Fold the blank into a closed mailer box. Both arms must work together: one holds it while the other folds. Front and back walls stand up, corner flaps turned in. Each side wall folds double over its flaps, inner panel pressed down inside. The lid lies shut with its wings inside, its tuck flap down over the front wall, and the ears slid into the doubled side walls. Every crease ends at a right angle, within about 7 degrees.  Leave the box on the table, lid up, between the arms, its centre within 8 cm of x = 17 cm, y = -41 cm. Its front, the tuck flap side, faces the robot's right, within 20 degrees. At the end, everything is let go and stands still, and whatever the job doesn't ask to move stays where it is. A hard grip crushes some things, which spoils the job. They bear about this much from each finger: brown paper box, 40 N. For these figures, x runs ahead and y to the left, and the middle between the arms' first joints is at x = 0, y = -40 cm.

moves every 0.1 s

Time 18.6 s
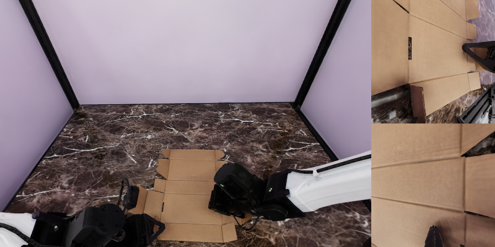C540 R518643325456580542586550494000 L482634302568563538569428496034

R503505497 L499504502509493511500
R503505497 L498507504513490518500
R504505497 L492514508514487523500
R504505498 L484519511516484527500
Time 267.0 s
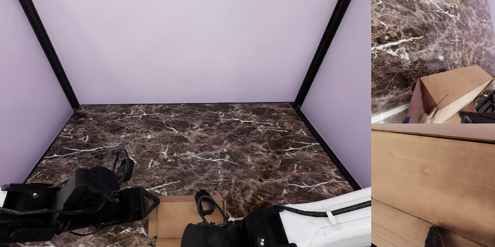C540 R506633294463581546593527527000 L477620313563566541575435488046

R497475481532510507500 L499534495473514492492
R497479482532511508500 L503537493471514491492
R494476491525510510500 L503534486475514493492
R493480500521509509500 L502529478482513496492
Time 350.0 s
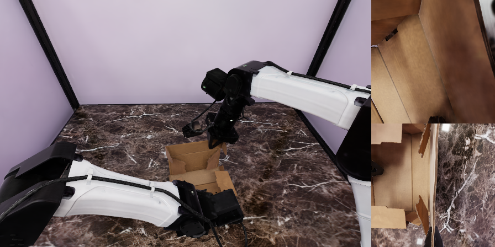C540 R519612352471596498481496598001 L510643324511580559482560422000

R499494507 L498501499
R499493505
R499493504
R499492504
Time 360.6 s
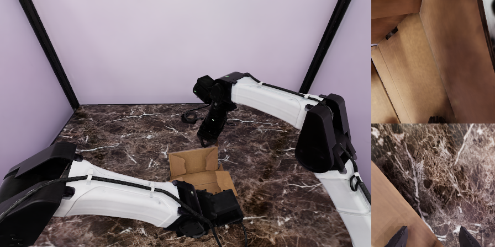C540 R518625372482597514546496588056 L510643324512580559482560422000

R487451505511526516500 L499505502
R486456506512527516500 L499505502
R487459506513527517500 L499505502
R486462507513527517500 L499505502
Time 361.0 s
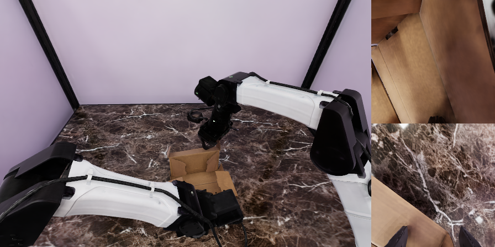C540 R520623366484598515568500574056 L510643324512580559482560422000

R485464508514527517500 L499505502
R484466509513527516500 L499505502
R484468508513527516500 L499505502
R484469507513527516500 L499505502
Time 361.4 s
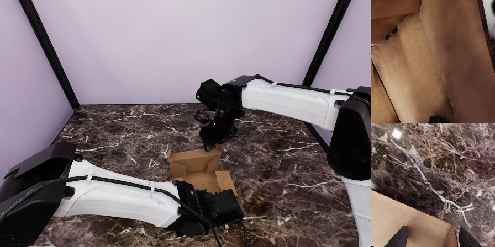C540 R522623362486597519585502553056 L510643324512580559482560422000

R482469511513520515500 L499505502
R482470511513518515500 L499505502
R482472513513516514500 L499505502
R484472512513516514500 L499505502
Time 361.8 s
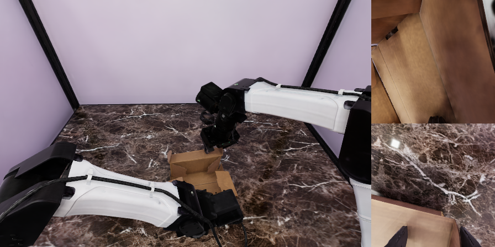C540 R523623359487597521593504536056 L510643324512580559482560422000

R483472514514512513500 L499505502
R484472514514511512500 L499505502
R484473513513511512500 L499505502
R485473512513513512500 L499505502
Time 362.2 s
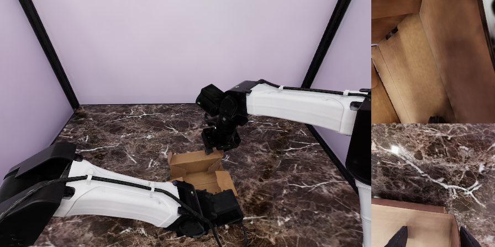C540 R523623357489597522597506524056 L510643324512580559482560422000

R485473512513512512500 L499505502
R484473514513508512500 L499505501
R483473517514505511500 L499505502
R483473520514502511500 L499505502
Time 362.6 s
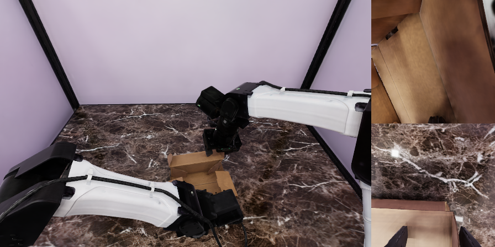C540 R524623355489597522598507516056 L510643324512580559482560422000

R483473521514501510500 L499505502
R482473521515500510500 L499505502
R482473521515500510500 L499505502
R483473521514500510500 L499505502
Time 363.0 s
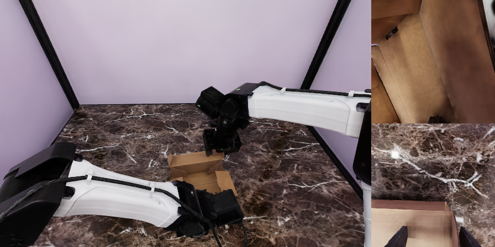C540 R523622355489597524599507515056 L510643324512580559482560422000

R483474521513500510500 L499505502
R484476520512500509500 L499505502
R486482517509500508500 L499505502
R489488513507500506500 L499505502
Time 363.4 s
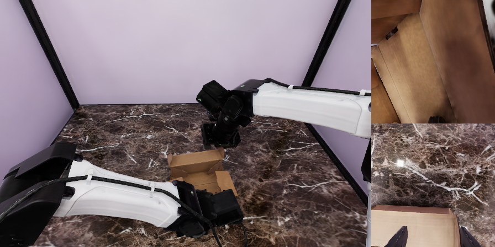C540 R521618358484594531598511516056 L510643324512580559482560422000

R491494509504499504500 L499505502
R494496506503499502500 L499505502
R497497503 L499505502
R498498502 L499505502
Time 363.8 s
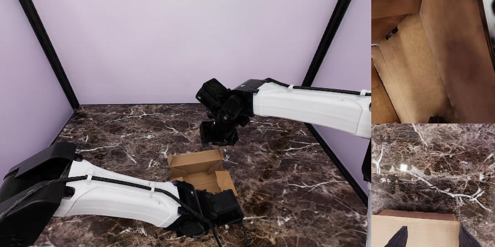C540 R519616360482592534598513516056 L510643324512580559482560422000

R499499500 L499505502
L499505502
L499505502
R501502499 L499505502
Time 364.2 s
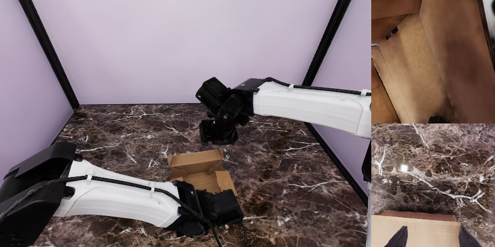C540 R519616361481592535598514517056 L510643324512580559482560422000

R501502499 L499505502
R501502499 L499505502
R501502499 L499505502
R501502499 L499505502
R501502499 L499505502
R506491498495500497495 L499505502
R512480497492499494495 L499505502
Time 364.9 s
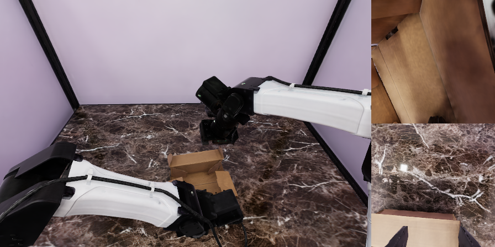C540 R519613361481592535598513517054 L510643324512580559482560422000

R516481493490499493492 L499505502
R521497487488499491492 L499505502
R525517481485499489493 L499505501
R520521484487500490500 L499505502
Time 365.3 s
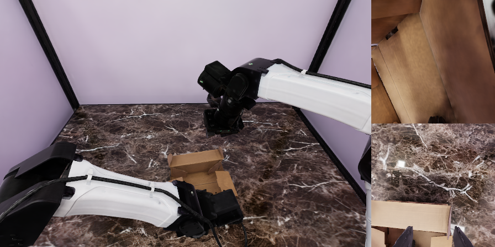C540 R522606359485594531598509518045 L510643324512580559482560422000

R514517488489500493494 L499505502
R511513490491500494495 L499505502
R511512491491500495500 L499505502
R511512491491500495500 L499505502
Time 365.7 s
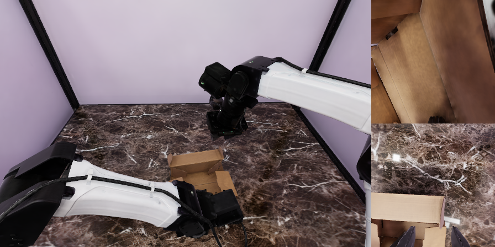C540 R525606356489596526598506519040 L510643324512580559482560422000

R511512491491500495500 L499505502
R510513493492501495500 L499505502
R507513495493501496500 L499505502
R505514496493501497500 L499505502
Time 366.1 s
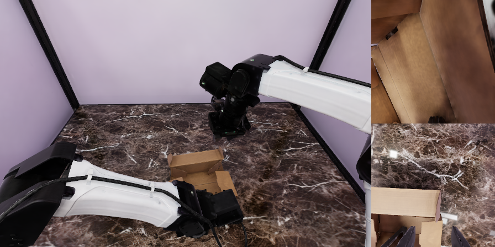C540 R526605355491597524598504519040 L510643324512580559482560422000

R504514498494501498500 L499505502
R504513498494501498500 L499505502
R503513498495501498500 L499505502
R503512498495501498500 L499505502
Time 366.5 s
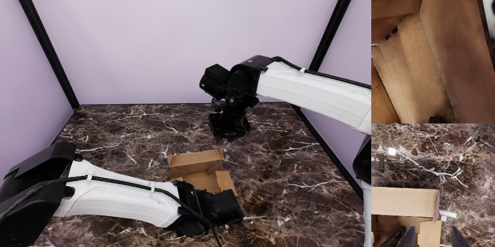C540 R527607355493597521598503518040 L510643324512580559482560422000

R502508499497501499500 L499505502
R501503499 L499505502
L499505502
L499505501
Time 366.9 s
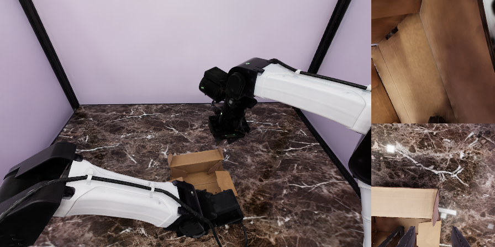C540 R527609354494598519598503518040 L510643324512580559482560422000

L499505502
L499505502
L499505502
R501509500 L499505502
R501519501 L499505502
R500525502500500500495 L499505502
R498523505501500502495 L499505502
R495516509503500503492 L499505501
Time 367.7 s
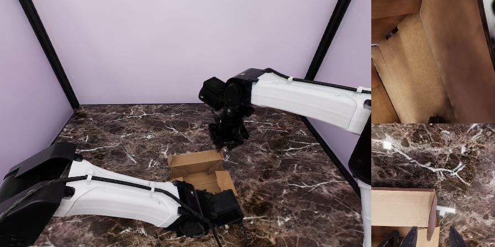C540 R528616354496599517598501517035 L510643324512580559482560422000

R495515510503500503492 L499505502
R495510508503500502492 L499505502
R496507506502499502492 L499505502
R497505504501499501492 L499505502
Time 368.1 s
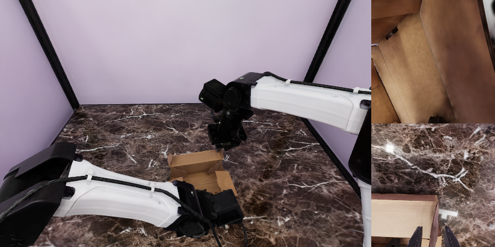C540 R527618356494598519598503517024 L510643324512580559482560422000

R499505502501499500492 L499505502
R499505502500499500492 L499505502
R499506502500499500493 L499505502
R500505501 L499505502
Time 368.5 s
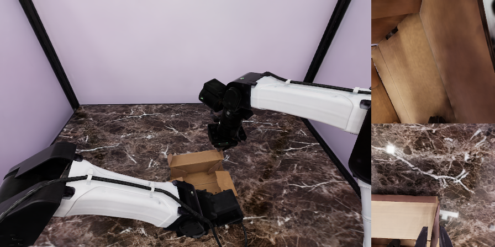C540 R527618356493598519598504517014 L510643324512580559482560422000

R500505501 L499505501
R500504500 L499505502
R499502500 L499505502
L499505502
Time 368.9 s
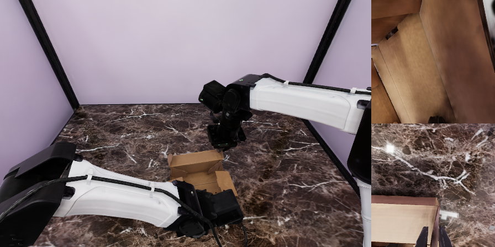C540 R527619356493598519598503518013 L510643324512580559482560422000

R500500500500500500495 L499505502
R500500499500500500495 L499505502
L499505502
L499505502
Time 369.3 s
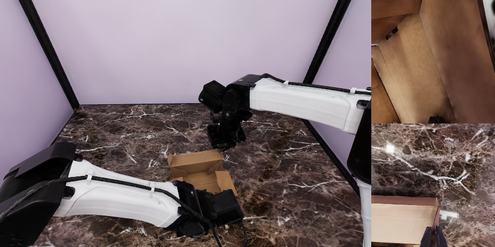C540 R527620356493598519598503518007 L510643324512580559482560422000

L499505501
L499505502
R500500500500500500495 L499505502
R500499500500500500495 L499505502
R498499499 L499505502
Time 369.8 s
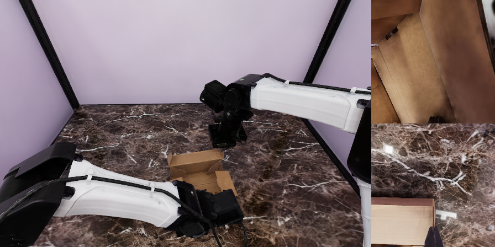C540 R528620357494598519598502517000 L510643324512580559482560422000

R497499498 L499505502
R498499498 L499505502
R498499499 L499505501
R498499502 L499505501
R497498506501500501500 L499505502
R496497512503500501500 L499505502
R495496518504500501500 L499505502
R493496525506500502500 L499505502
R492496531507500502500 L499505502
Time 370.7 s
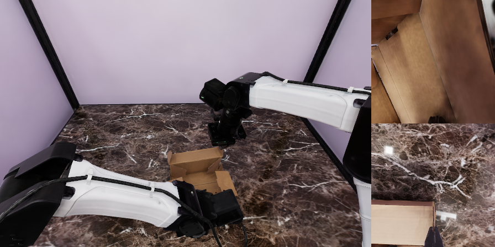C540 R528619359494598520598502517000 L510643324512580559482560422000

R491499533508500502500 L499505501
R491501534508500502500 L499505502
R492503527507500502500 L499505502
R493505523506500502500 L499505501
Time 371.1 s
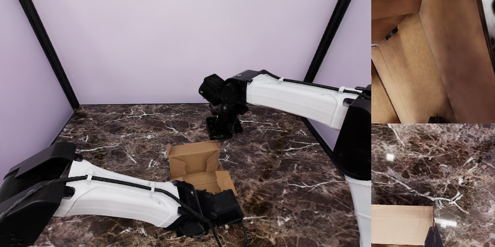C540 R527619367493596526598503517000 L510643324512580559482560422000

R494506520505500501500 L499505502
R494507518504500501500 L499505502
R495507517503500501500 L499505501
R495507514 L499505502
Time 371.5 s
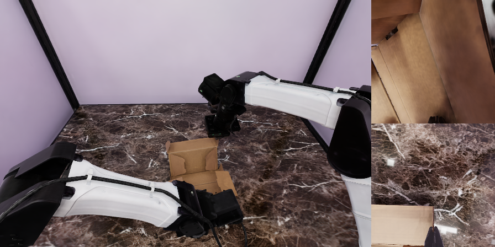C540 R526620371492595530598503517000 L510643324512580559482560422000

R496507512502500501500 L499505502
R496508511 L499505502
R496507509 L499505501
R497506507 L499505501
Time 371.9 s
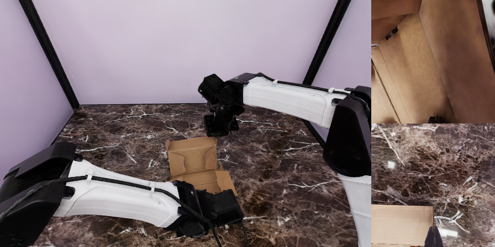C540 R525621374492594532598503517000 L510643324512580559482560422000

R497504504 L499505502
R498503502 L499505502
R498503501 L499505502
R498502501 L499505501
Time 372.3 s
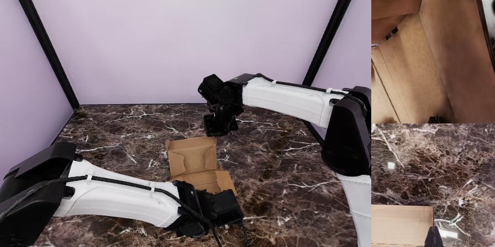C540 R525622375492594533598503517000 L510643324512580559482560422000

R498502500 L499505502
R498501499 L499505502
R499500497 L499505502
R499500497 L499505502
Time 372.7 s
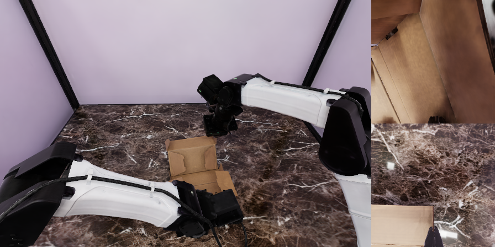C540 R525622376492594533598502517000 L510643324512580559482560422000

R499500497 L499505502
R499500497 L499505502
R499500497 L499505501
R499500497 L499505502
R498504502501500500500 L499505502
R497508507502500501500 L499505501
R497513511504500501500 L499505502
R496519516506500501500 L499505501
R495524518507501501500 L499505501
R495528518507501501500 L499505502
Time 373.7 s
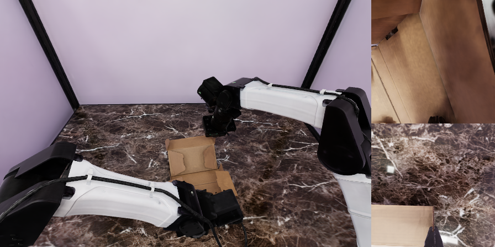C540 R524625379491592537598502518000 L510643324512580559482560422000

R496529515506501501500 L499505502
R496528511505501502500 L499505502
R497522507503500501500 L499505501
R498520504503501501500 L499505502
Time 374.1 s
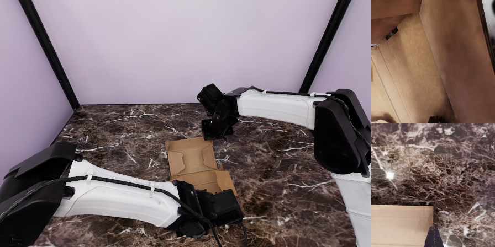C540 R524631383491590542598502518000 L510643324512580559482560422000

R498519502 L499505501
R499517501502501501500 L499505502
R499516500 L499505502
R499516499502500501500 L499505502
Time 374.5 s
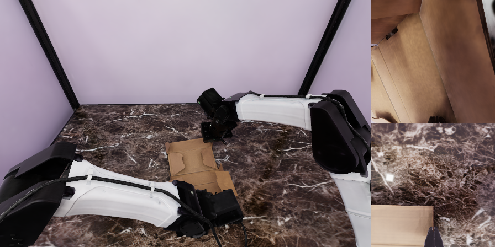C540 R524635384490589544598502518000 L510643324512580559482560422000

R499515498 L499505501
R499514498 L499505501
R499512497501500501500 L499505502
R499510497 L499505502
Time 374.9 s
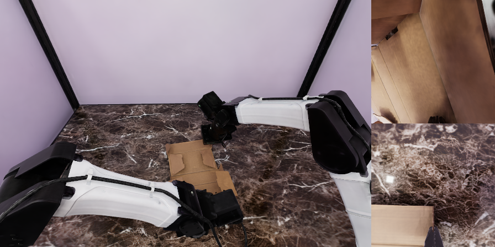C540 R524637384490588546598502518000 L510643324512580559482560422000

R500509497 L499505502
R500505497 L499505501
R500504496 L499505501
R500504496 L499505502
